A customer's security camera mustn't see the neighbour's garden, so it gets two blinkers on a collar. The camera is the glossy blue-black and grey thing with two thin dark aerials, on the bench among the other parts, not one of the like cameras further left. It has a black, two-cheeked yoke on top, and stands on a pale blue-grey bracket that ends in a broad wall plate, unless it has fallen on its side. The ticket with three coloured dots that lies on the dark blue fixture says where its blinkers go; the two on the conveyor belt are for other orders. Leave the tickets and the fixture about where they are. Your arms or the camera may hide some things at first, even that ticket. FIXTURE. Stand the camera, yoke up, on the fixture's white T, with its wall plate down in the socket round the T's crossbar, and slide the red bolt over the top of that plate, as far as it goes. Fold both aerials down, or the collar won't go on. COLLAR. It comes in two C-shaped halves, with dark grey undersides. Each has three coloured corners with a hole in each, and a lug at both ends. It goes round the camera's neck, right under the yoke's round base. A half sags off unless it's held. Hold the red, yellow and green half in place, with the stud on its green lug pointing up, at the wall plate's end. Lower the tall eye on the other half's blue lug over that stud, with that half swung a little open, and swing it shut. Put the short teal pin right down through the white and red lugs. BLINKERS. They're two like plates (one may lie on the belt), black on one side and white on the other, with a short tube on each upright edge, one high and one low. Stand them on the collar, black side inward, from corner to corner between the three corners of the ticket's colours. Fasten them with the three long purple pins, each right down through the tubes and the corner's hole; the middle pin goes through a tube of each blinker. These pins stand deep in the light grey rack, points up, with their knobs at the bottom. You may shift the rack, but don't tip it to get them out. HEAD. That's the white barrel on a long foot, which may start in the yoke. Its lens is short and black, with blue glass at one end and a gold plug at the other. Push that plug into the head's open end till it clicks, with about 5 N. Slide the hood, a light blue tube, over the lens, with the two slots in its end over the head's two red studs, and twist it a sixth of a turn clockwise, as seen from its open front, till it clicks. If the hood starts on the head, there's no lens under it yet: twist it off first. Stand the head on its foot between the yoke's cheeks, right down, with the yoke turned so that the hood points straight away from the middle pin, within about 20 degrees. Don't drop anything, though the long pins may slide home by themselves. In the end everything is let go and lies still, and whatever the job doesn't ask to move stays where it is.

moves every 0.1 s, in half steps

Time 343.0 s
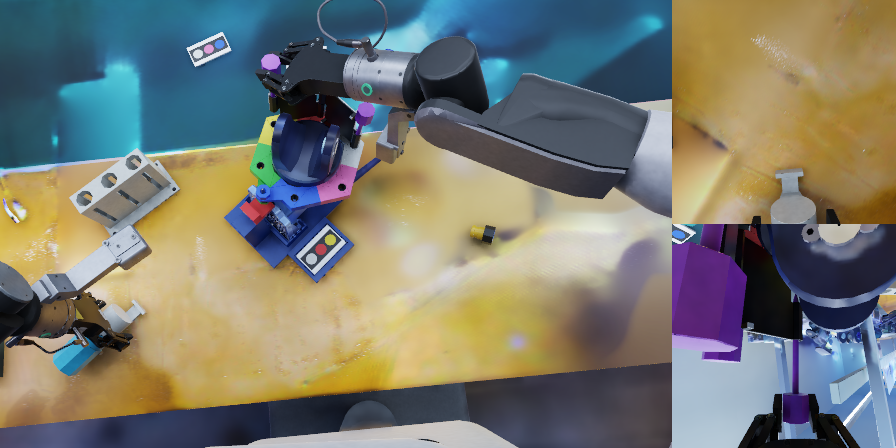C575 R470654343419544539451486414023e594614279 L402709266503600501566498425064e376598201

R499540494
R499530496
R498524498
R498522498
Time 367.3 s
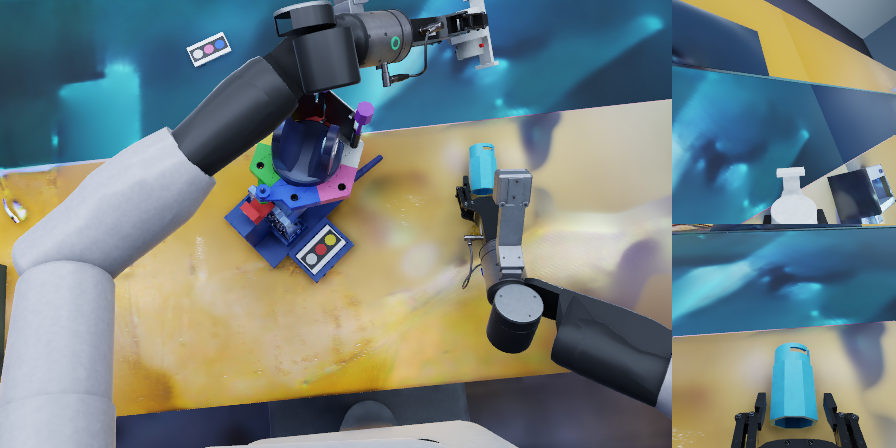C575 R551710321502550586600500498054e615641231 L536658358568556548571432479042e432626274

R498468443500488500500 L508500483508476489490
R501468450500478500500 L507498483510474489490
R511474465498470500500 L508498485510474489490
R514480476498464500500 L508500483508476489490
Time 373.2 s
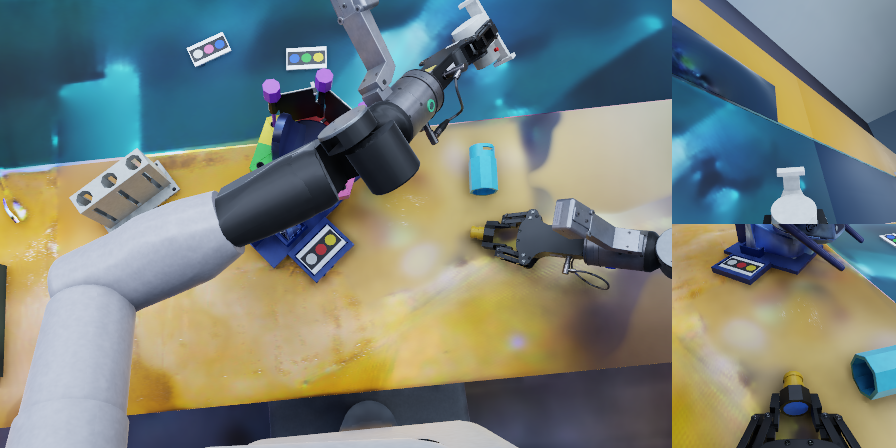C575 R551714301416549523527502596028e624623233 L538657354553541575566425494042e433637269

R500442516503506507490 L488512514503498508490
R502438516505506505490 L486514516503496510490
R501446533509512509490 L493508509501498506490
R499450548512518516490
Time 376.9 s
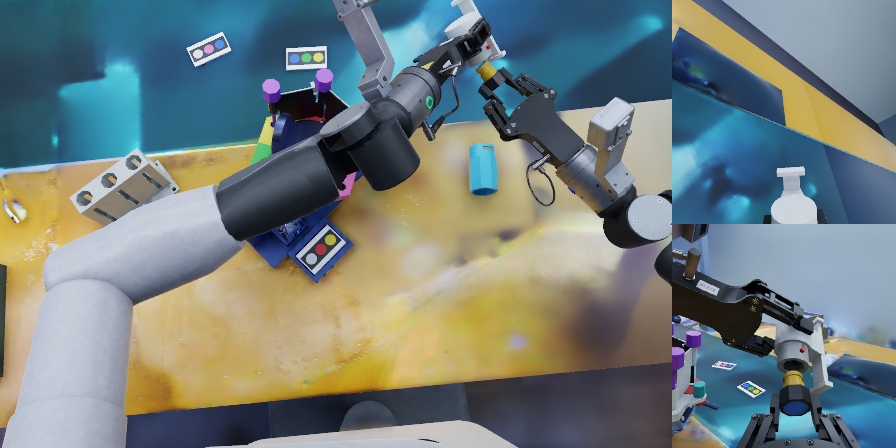C575 R546668345434494575575498566028e620631234 L536658357550542576570429494042e433634270

R491494507514506516490
R492504503508504511490
R495504503
R495500505502502502490
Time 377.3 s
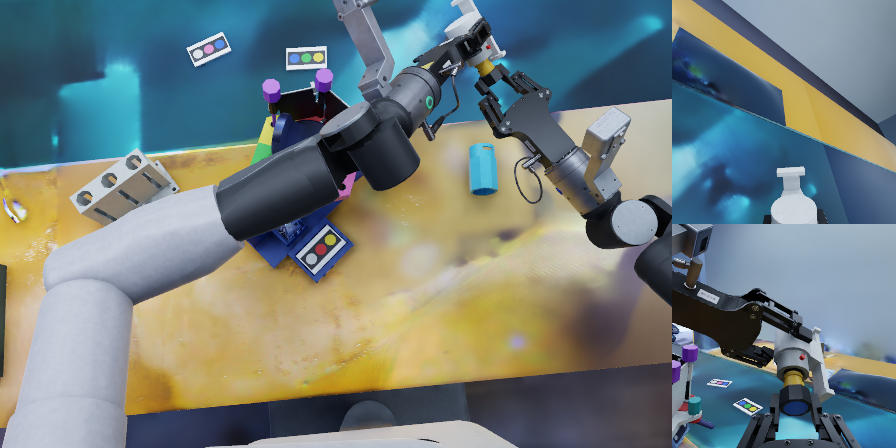C575 R544667346437486576577500564028e617636235 L536658357550542576570429494042e433634270

R493496507
R493494509
R495496505
R497498504 L505500497
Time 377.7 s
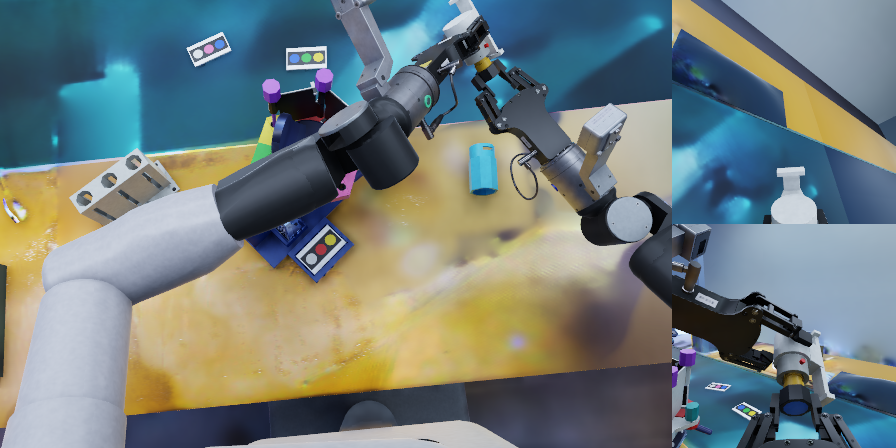C575 R543667347437485576577500564028e617637235 L536658357549542576570429495042e433634270

L505500497
L503500496
hold
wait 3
R497500504501500504490
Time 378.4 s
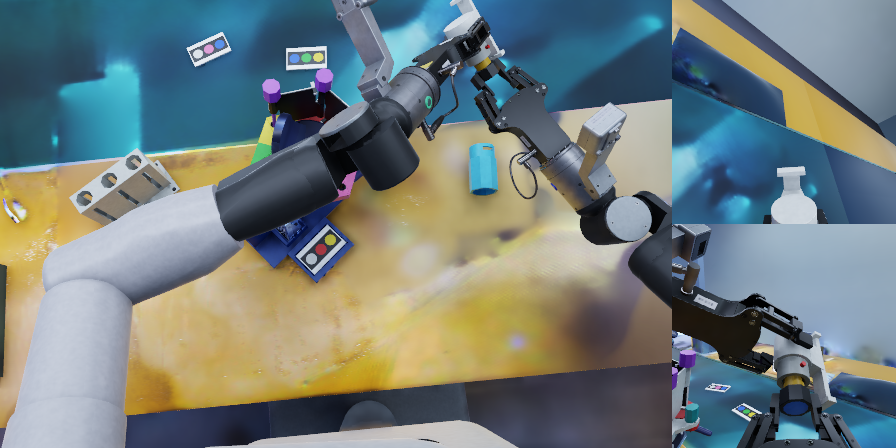C575 R543666347437484576577500564028e616638236 L536658357549542576570429494042e433634270

R493496509505500507490
R492494511507502509490
R492494511507502507490
R493494507505502505490
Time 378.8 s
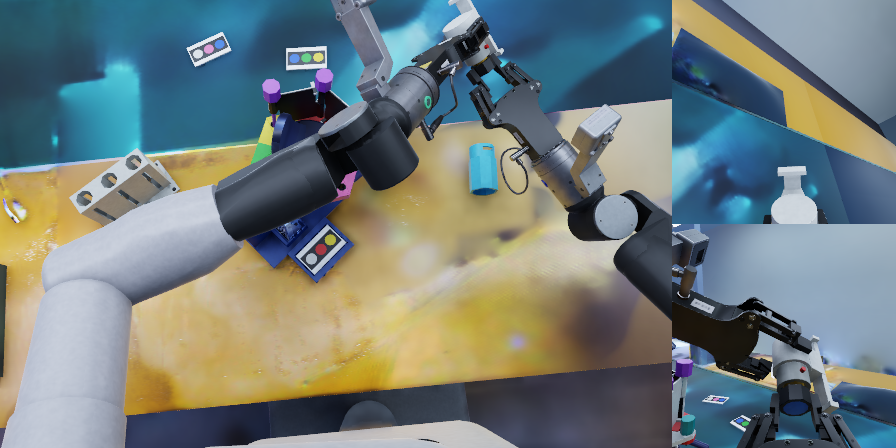C575 R541666349439478576578501563028e613642237 L536659357549543576570429495042e433634270

R493494509505502505490
R493494509507500507490
R495496507505500507490
R497496506 L504500499
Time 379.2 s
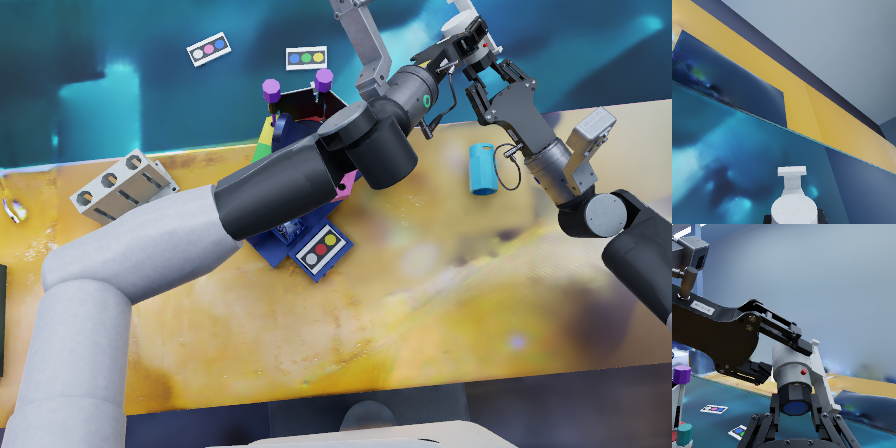C575 R540665350440473575578502563028e611645238 L535658357549542576570429495042e433634270

R499496504 L507500497
R500494502 L507500495
R500494502 L507500495
R500494502 L507500495
R500494502 L507500495
R500494502 L507500495
R500494502 L507500495
R500494502 L507500495
R500494502 L507500495
R500494502 L507500495
R500494502 L507500495
R500494502 L507500495
R500494502500500500514 L507500495
R500494502500500500512 L507500495
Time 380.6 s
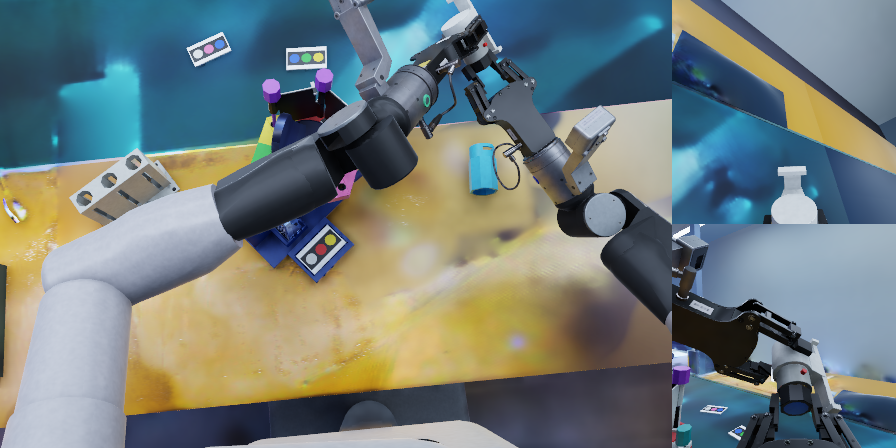C575 R540665350440474575578502563033e610645238 L536658357549542576570429494042e433634270

R500494500500500500509 L507500495
R502496500 L498504502
R502496500 L498504502
L498504502
L498504502
L496504501
L496504501
L496504501
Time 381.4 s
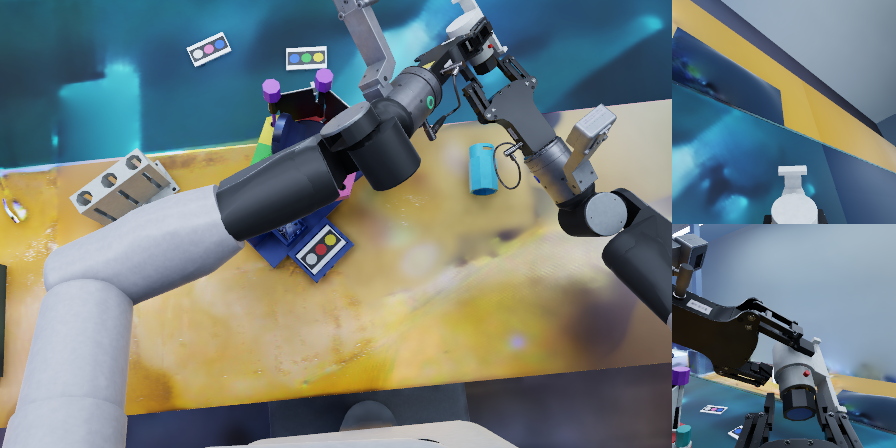C575 R540665350440474576578502563038e611644238 L537658356550542576570428494042e433634270

L498502502
hold
L498496502
L498496502
L500496502
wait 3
R518510476
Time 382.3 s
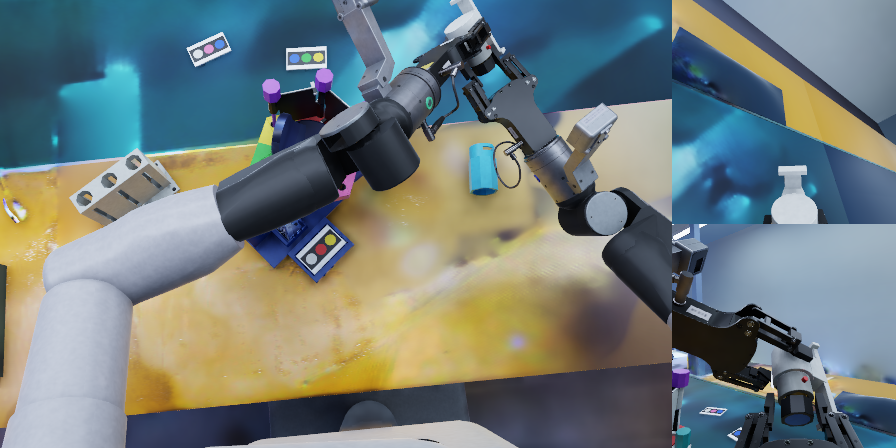C575 R541664350440473575578502563038e611644238 L536659357550543576570429494042e433634270

R535518454
R526526457504492484500 L493496505491506507490
R512526469508484473500 L487494508482512514490
R510520483510484469500 L479482519480512515490
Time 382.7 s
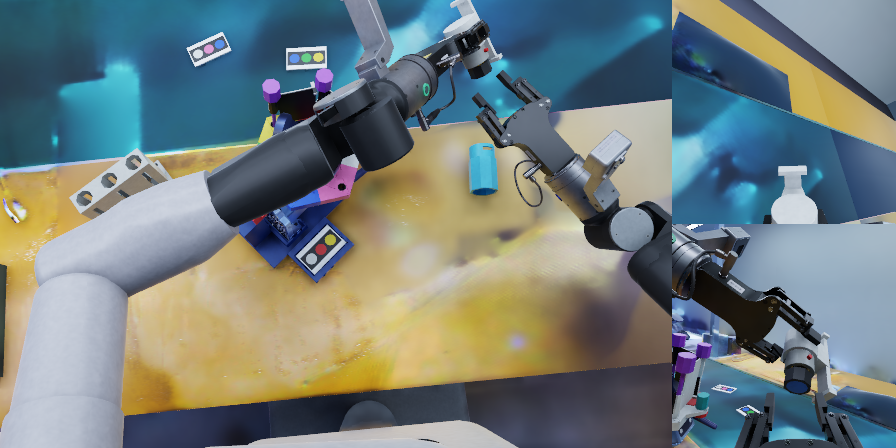C575 R545669342431478569572490568038e615640235 L535659357551553568574433497042e433630272

R508516489511484467500 L479484521480512515490
R505514493510484469500e506490503 L481484520479514517490
R507514493510484469500e504492503 L481484518479514517490
R507514493510484469500 L481482520480514515490
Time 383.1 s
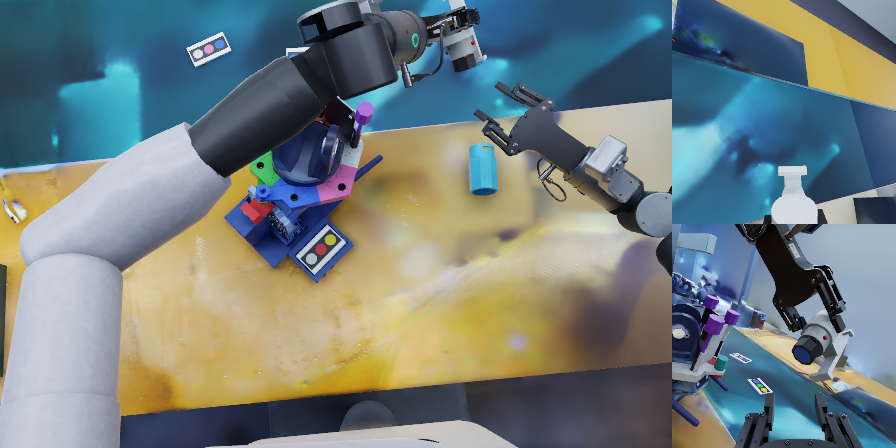C575 R545673339419491558558469575038e617637236 L532657359551569551581442499042e436622276

R507516493510484469500 L481484520480512515490e542470516
R507512495512484469500 L488488516488506510490e533494507
R505514493510482469500 L501494506
R503512492510482469500
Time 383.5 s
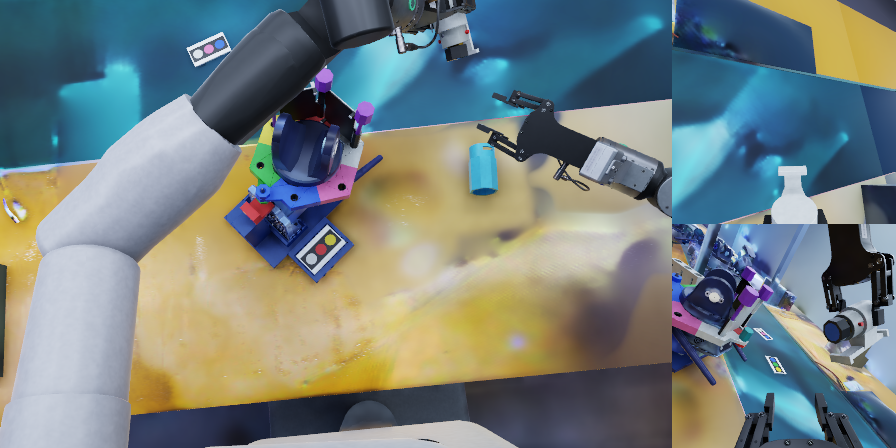C575 R545677336412506547538451579038e618634238 L530655361549575544584446499042e441619278

R505512495513484467500 L498504498
R505512493512484469500
R503510492510482469500 Le505518495
R501510492510482469500 Le507520495
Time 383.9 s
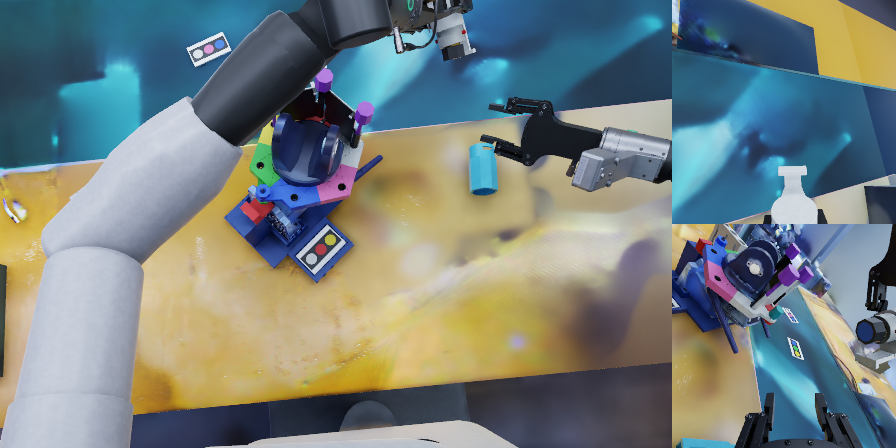C575 R546680334410522537517440578038e619631240 L529655361548576545585447499042e442620278

R501508492512484469500 L505502497
R499510490510482469500
R499510490510482469500
R501510494512482469500
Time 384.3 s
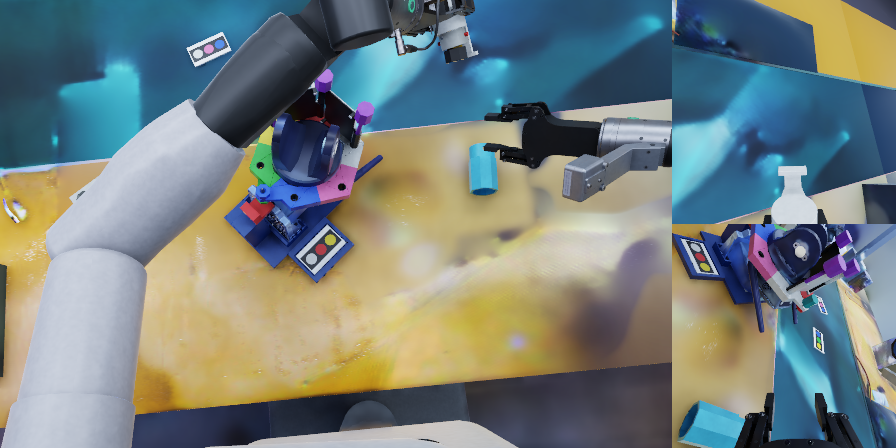C575 R547684332414543527489432573038e620627242 L530656361548576544584446499042e442621277

R499510492510482471500
R499508492510482471500
R499508492512482469500
R499510492512482469500
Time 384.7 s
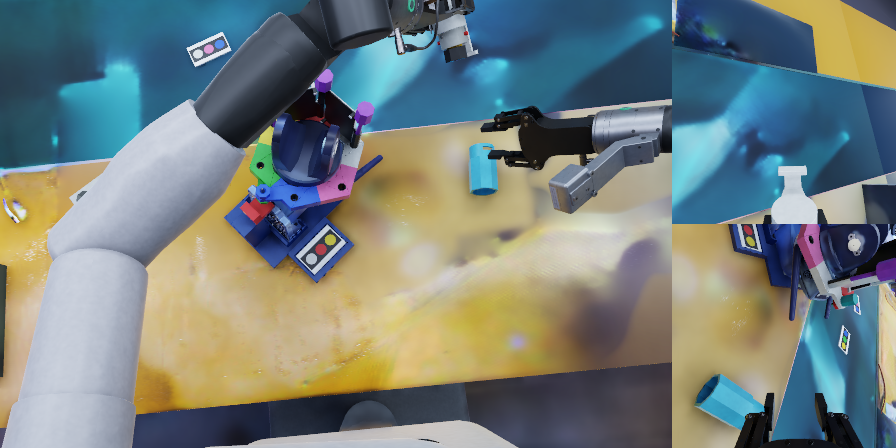C575 R548688329423560520464432564038e620625243 L530656361548576544584446499042e442621277

R499510490510482469500
R499510490510482469500
R497508490512482471500e495504505 Le505510497
R497510490512482471500e495506505 Le505510497
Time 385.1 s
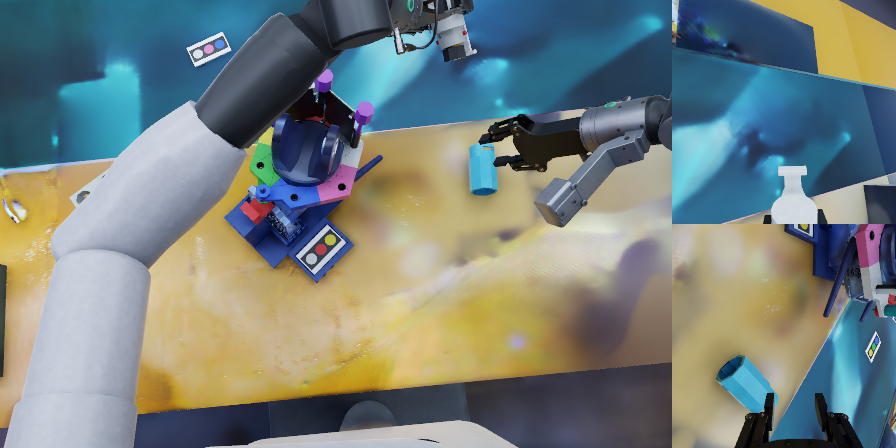C575 R549691327437576516441439553038e620625245 L529656361548576544585447499042e443622277

R494510489510482471500
R494510489510482471500
R493510491510480471500
R494512489510480469500
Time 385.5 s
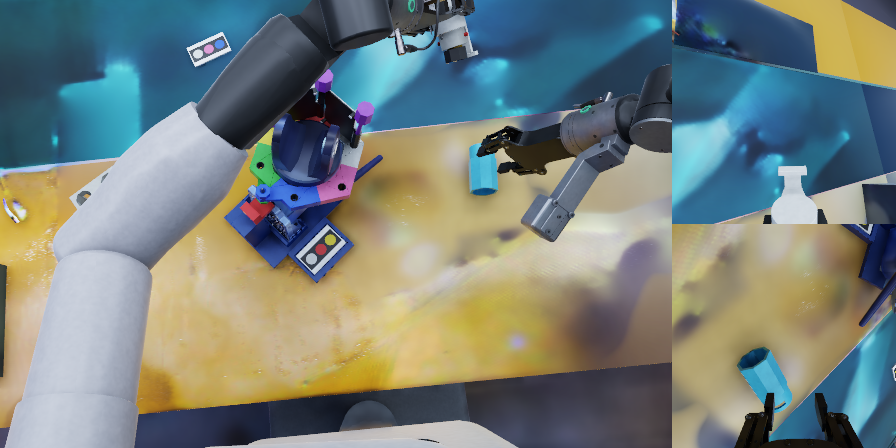C575 R550694325454588515422452540038e619625247 L530656361548576544584446499042e443622277

R491510491512482471500
R492510489510480471500
R494510487510480471500
R492510489512482471500
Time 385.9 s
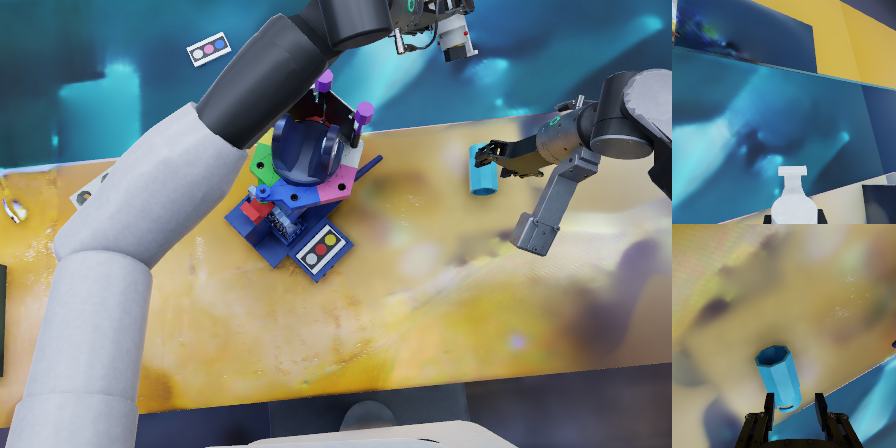C575 R551697323473595517408469525038e617627249 L530656361548576544584446499042e443622277

R494512487510482471500
R489506492504488484500
R491504495506490487500e495490518
R499508494509486479500e495486520
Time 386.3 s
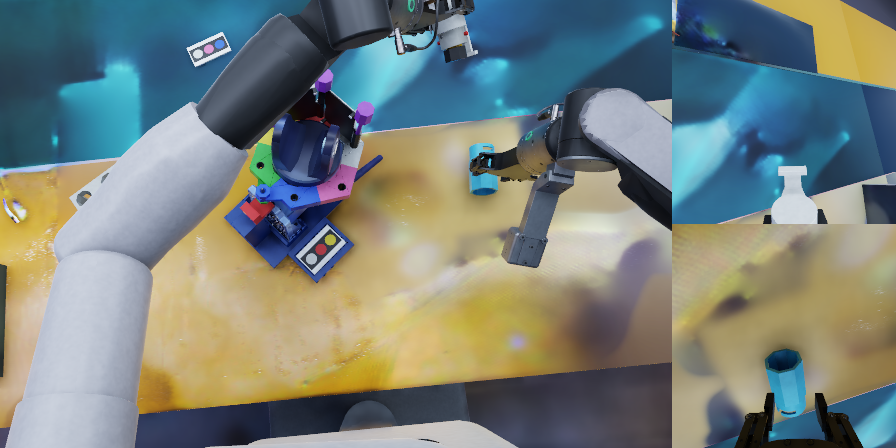C575 R551699321486597521403483515038e615627252 L530656361548576544584446499042e443622277

R497506493507486481500
R495504493507488481500
R495508493507486479500
R491508491507488483500
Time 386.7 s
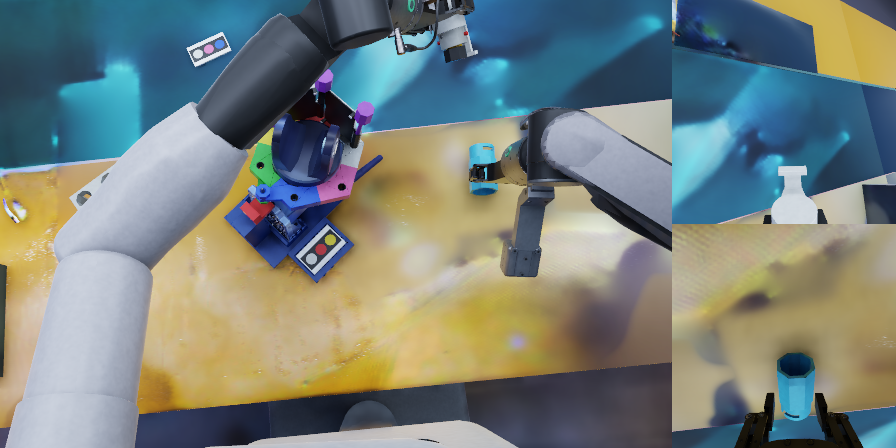C575 R552701320498597524400497507038e614627254 L530656361548576544584446499042e443622277

R491504495503494492500e496488516
R490500497e500484512
R499496504
hold
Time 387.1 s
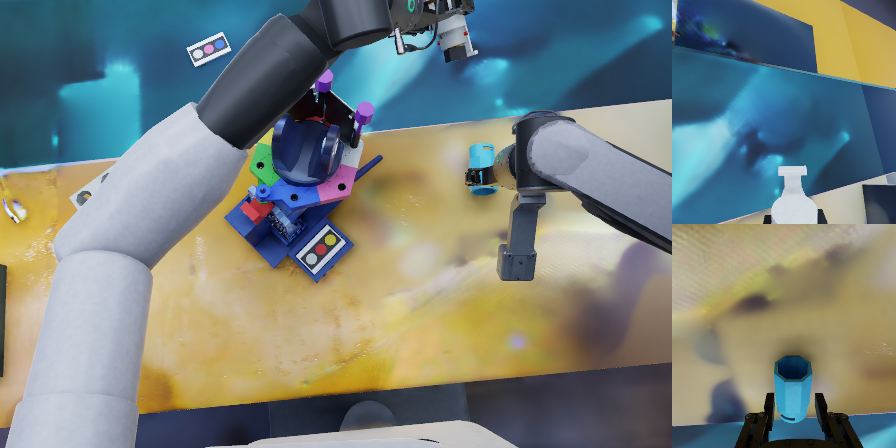C575 R550702319501597526400500504038e613626256 L530656361548576544584446499042e443622277

hold
hold
R499512504500500500524
R499524506500500500524
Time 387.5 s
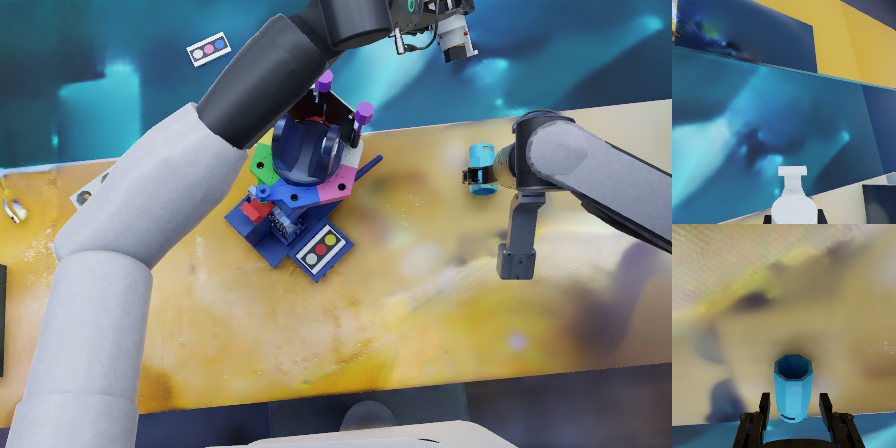C575 R551703320501596526400500504053e613626257 L530656361548576544584446499042e443622277

R499532506498500500515
R499534504e494496511
R500522502e498488512
R501514506
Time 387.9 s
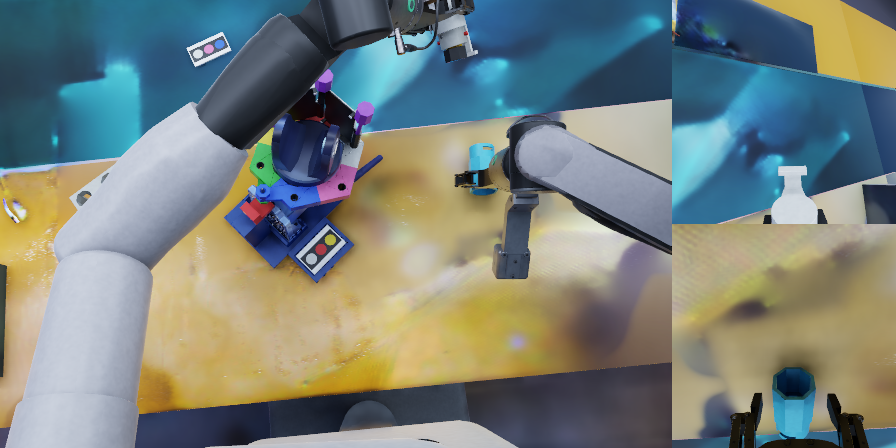C575 R550708321501597525400500504061e612626258 L530656361548576544584446499042e443622277

R501514508
R499518504
R498514500
R498514500
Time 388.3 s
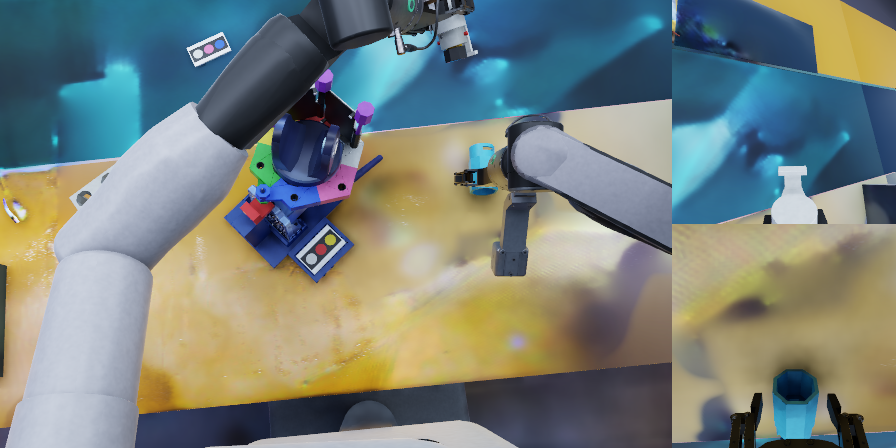C575 R551710322501597526400500504061e611626259 L530656361548576544584446499042e443622277

R498516502e497492510
R500518500e497490510
R501512504
R499506504
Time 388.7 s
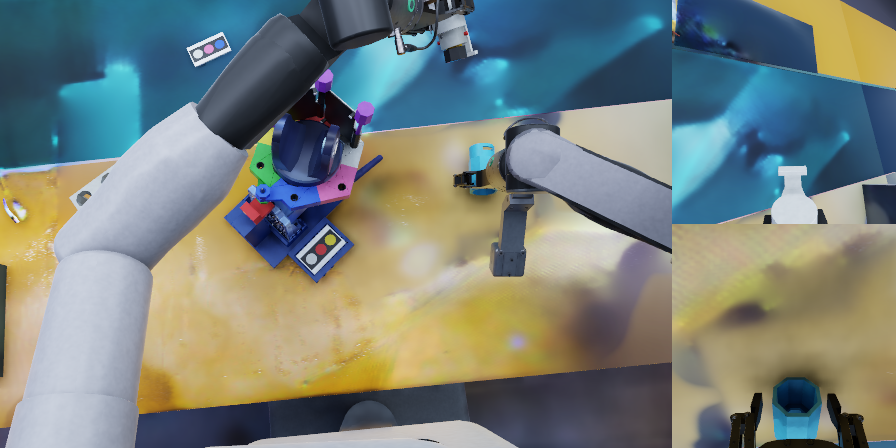C575 R551713322501597525400500504061e611626260 L530656361548576544584446499042e443622277

hold
hold
hold
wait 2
R500500500500500500460
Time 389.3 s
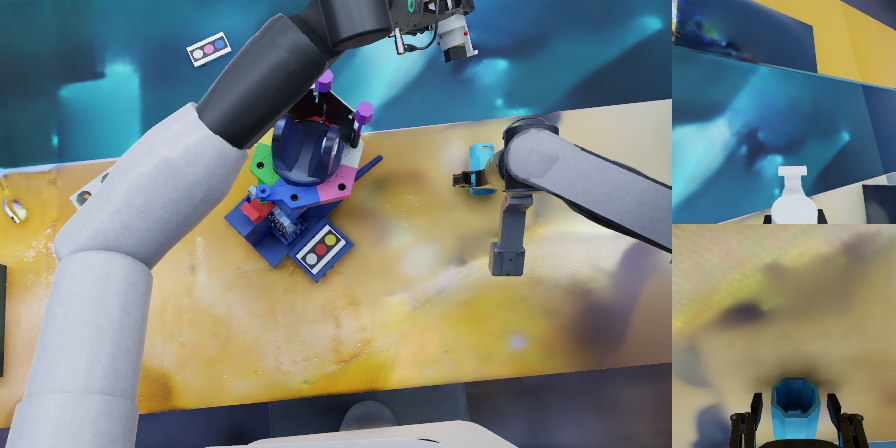C575 R551713323501597525400500504061e610626260 L530656361548576544584446499042e443622277

R500500500500500500460
R500500500500500500460
R500500500500500500460
R500500500500500500460
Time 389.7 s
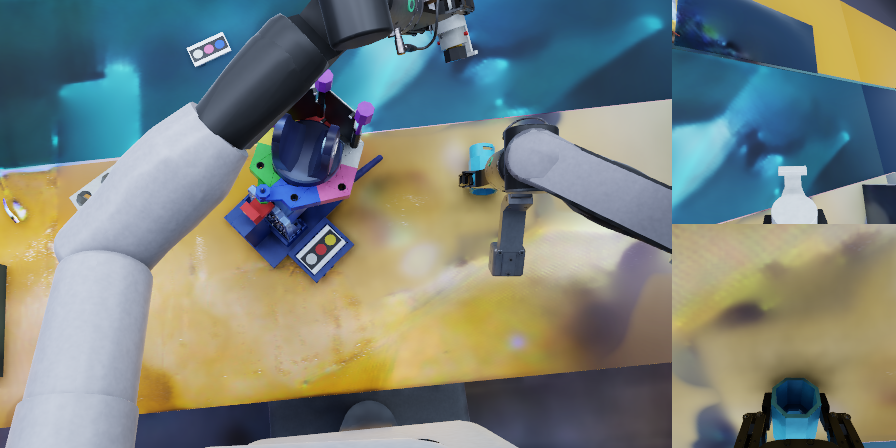C575 R551713323501597525400500504042e611626260 L530656361548576544584446499042e443622277

R500500500500500500460
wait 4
R496464501504498499490
R493426503508496499490
R482412514518488499490
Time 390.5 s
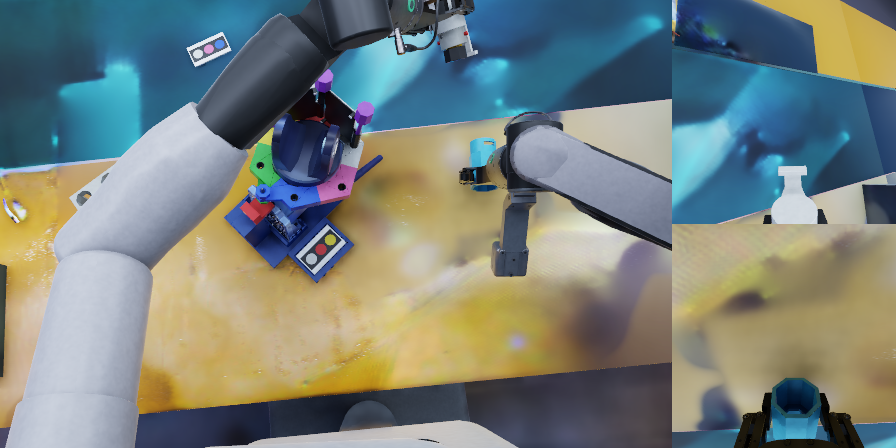C575 R550707322501596527400501503042e612624260 L530656361548576544584446499042e443622277

R475420519529482496490
R470428514531480494490
R470430512529482494490e508476499
R470430512529482496490e508474501
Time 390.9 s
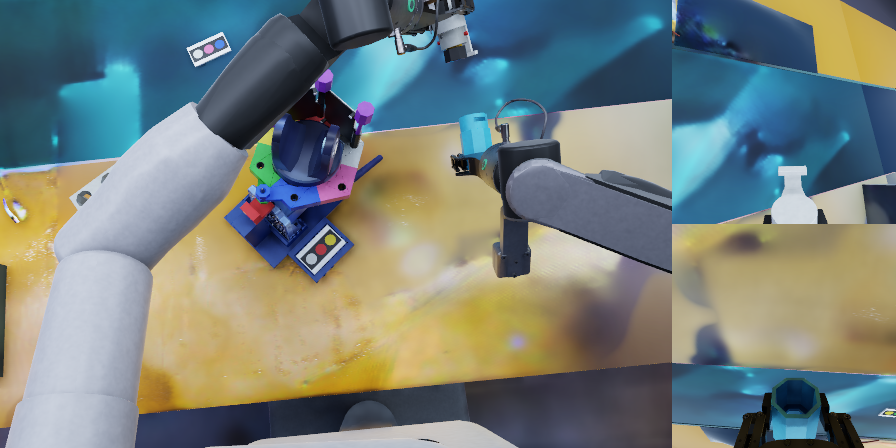C575 R544690326500587549401506489042e614620259 L530656361548576544584446499042e443622277

R472430514529480494490
R470430512529482494490
R470432512529482494490
R472442526521486497490
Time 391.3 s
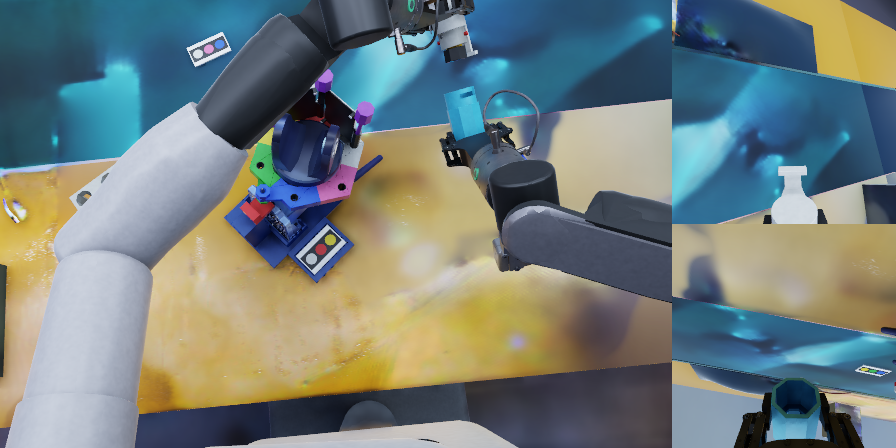C575 R538677330496575566403514479042e614617259 L530656361548576544584446499042e443622277

R476454541510492499490
R485470532
R494486511
hold
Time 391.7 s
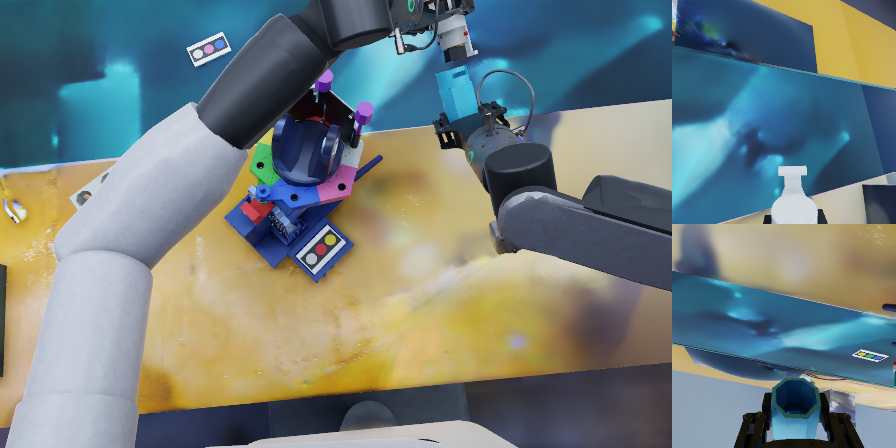C575 R535672334494573568404514477042e613617261 L530656361548576544584446499042e443622277

hold
R499496506
R497494510
R496492512
R496492512
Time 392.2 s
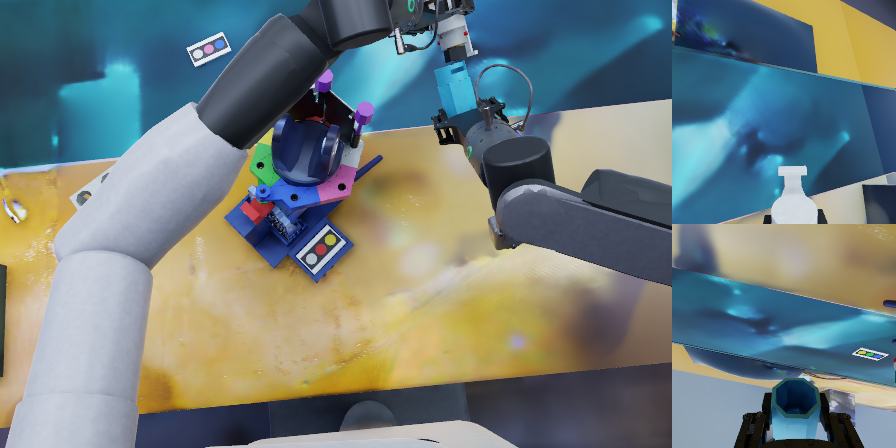C575 R535671336494573568404514477042e612617262 L530656361548576544584446499042e443622277

R498492514
R496492514500498498490
R497494508e497486508
R499492504e499486504
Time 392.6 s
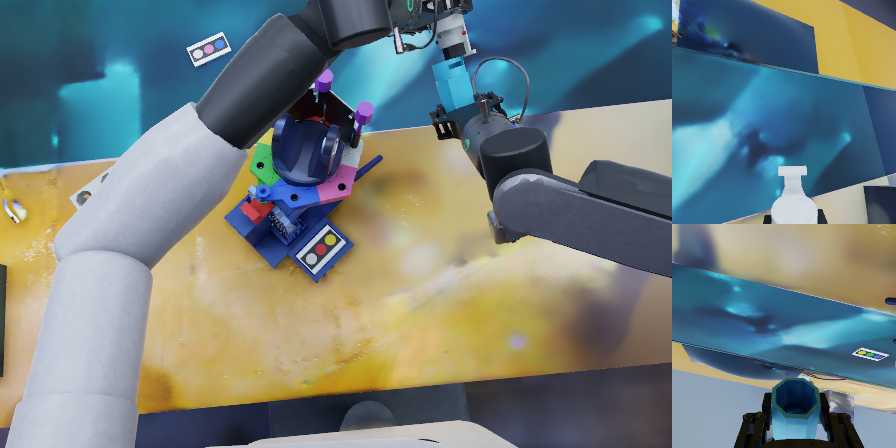C575 R534671337494574567404515476042e612616263 L529656361548576544585447499042e443622277

R501492504 L504500499
R501494504 L504500499
R501494504
R499494504
R499494504
R499494504
R499496504
R500496502
R500496502
L501502496
L501502496
R503502494 L501502496
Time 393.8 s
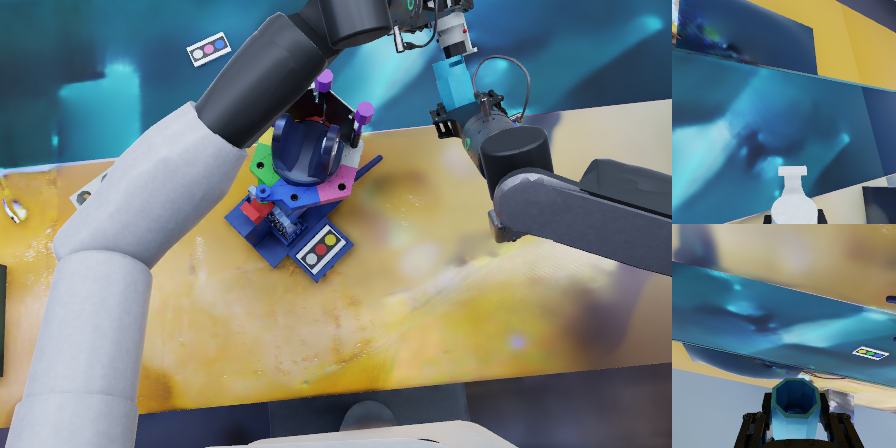C575 R534670337494573568404515476042e612615263 L529655361548575545584446499042e443622277

R504506488 L503504496
R503506490 L500504498
R508506489 L498506500
R512506488 L498504500
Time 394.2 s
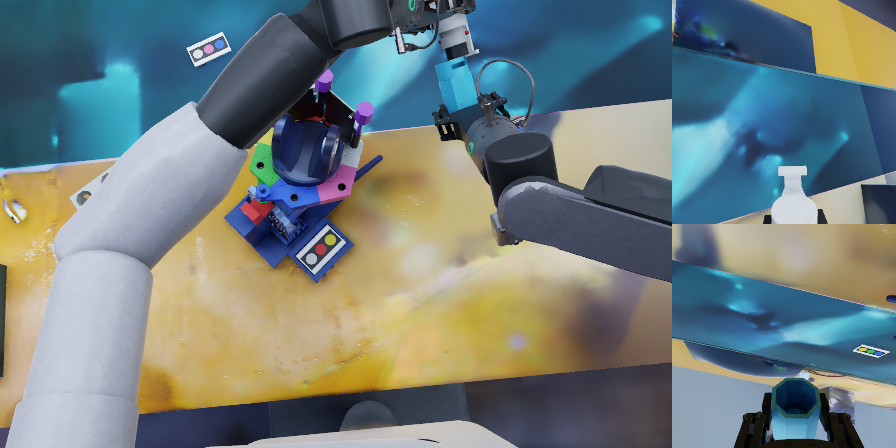C575 R535670336494572569404515476042e613614262 L530655361549575544584446499042e443622277

R510506489 L498504502
R511506492
R514504490e509484491
R514504490e509482493
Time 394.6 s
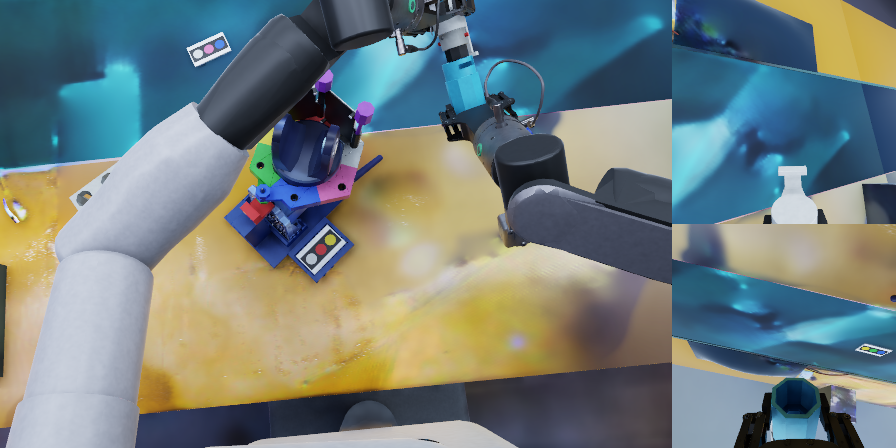C575 R537669336494572569404515476042e614613261 L530656361548576544584446499042e443622277

R507506491
R503510490
R501512490
R501512490
R501512490
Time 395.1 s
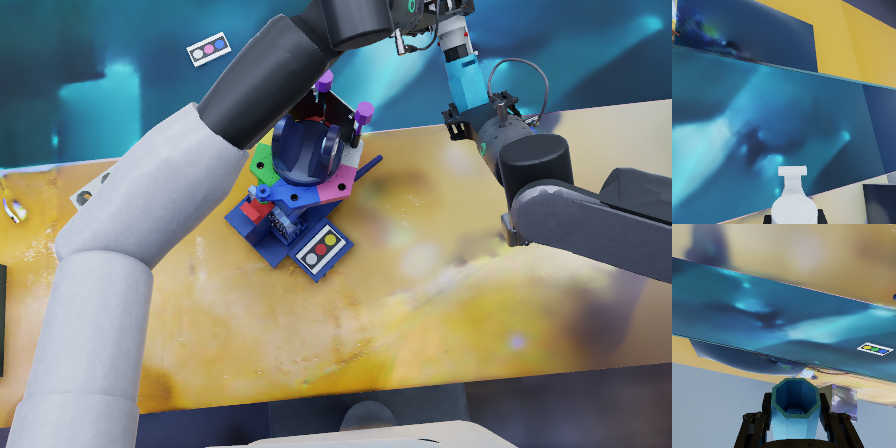C575 R538668336494572569404515476042e615612260 L530656361548576544585447499042e443622277

R501512490
R501510494
R501508496
R501506496
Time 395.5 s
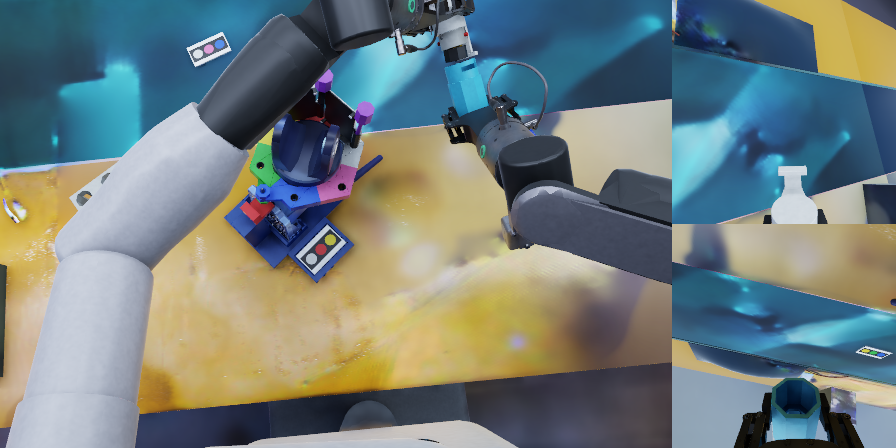C575 R538669335494573568404515476042e615612260 L530656361548576544585447499042e443622277

hold
hold
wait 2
R497500506502500500490
R495500509
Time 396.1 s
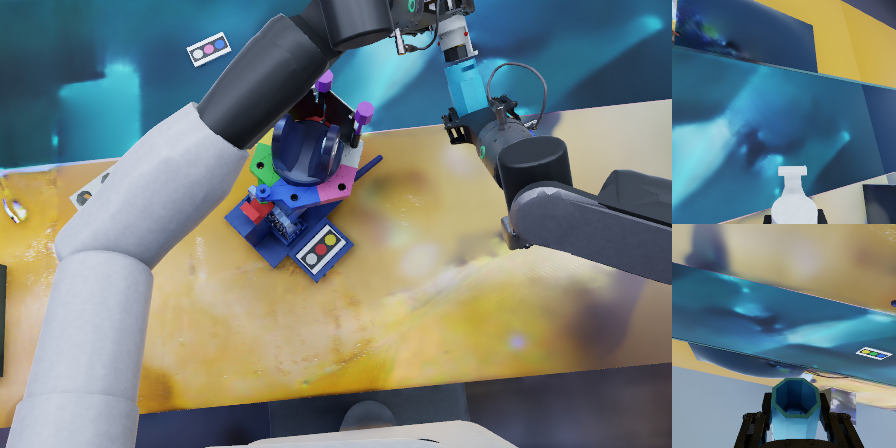C575 R538670335494573569404515476042e615612260 L530656361548576544585447499042e443622277

R494496515
R493492519
R493488517
R493486517
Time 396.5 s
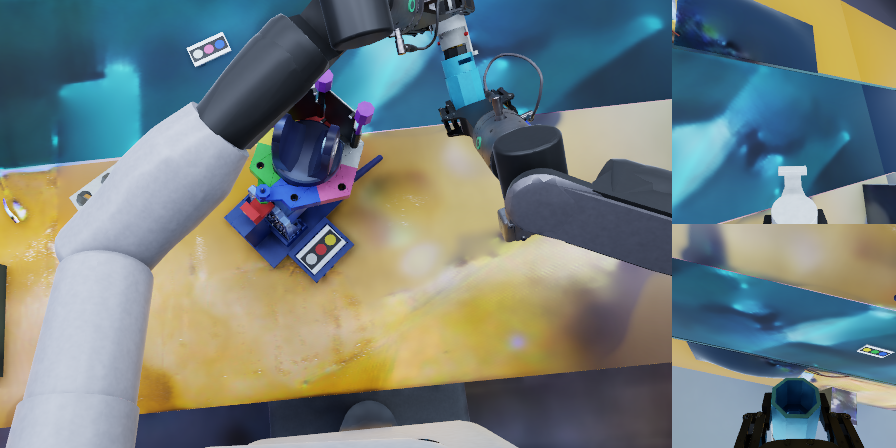C575 R537669338494573568404515476042e614612262 L530656361548576544584447499042e443622277

R493486519
R493486519
R492488515
R495490509e497486508
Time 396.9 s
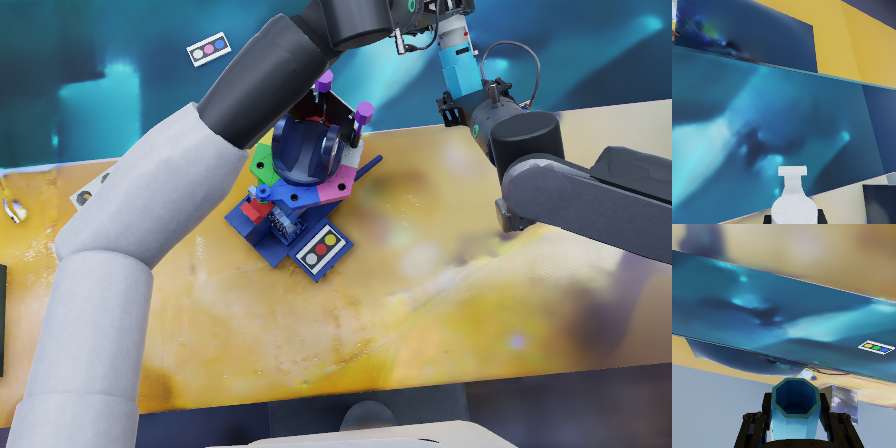C575 R536668340494573568404515476042e612612264 L530656361548576544584447499042e443622277

R497492506e499486504
R499494506
R499494506
R499496504
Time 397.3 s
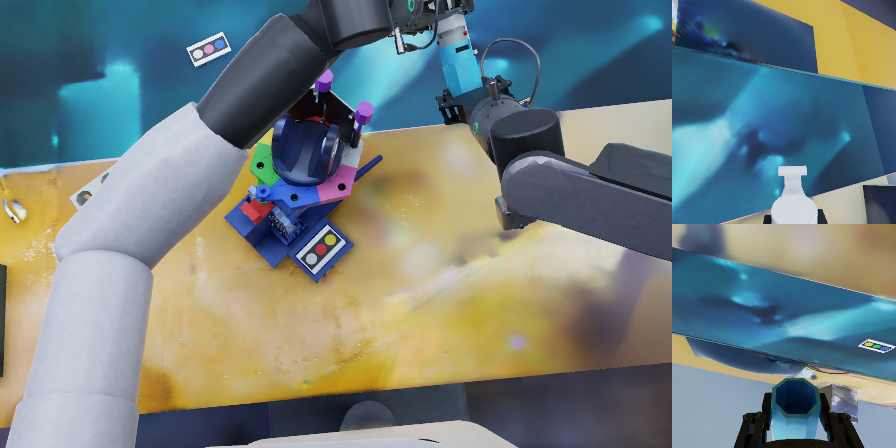C575 R536667341494573569404515476042e612610264 L530656361548576544585447499042e443622277

hold
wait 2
R497496506
R496494512
R496494512
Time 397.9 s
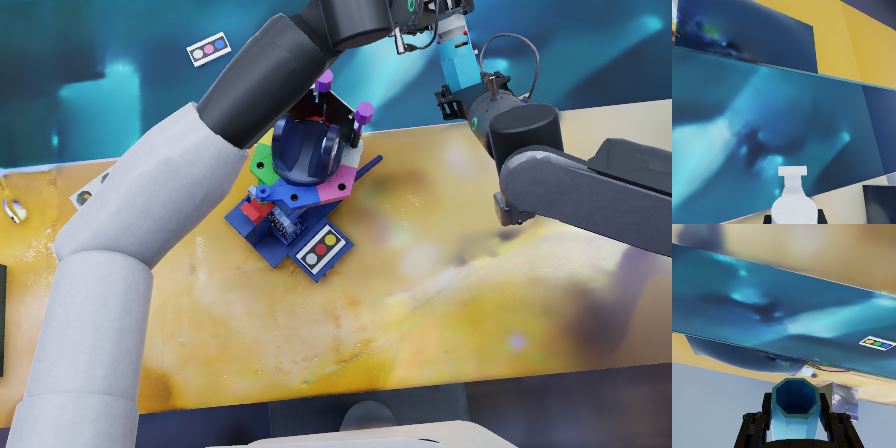C575 R536666342494572569404515476042e612610265 L530656361548576544584447499042e443622277

R496492512
R494492511
R494492513
R497496508
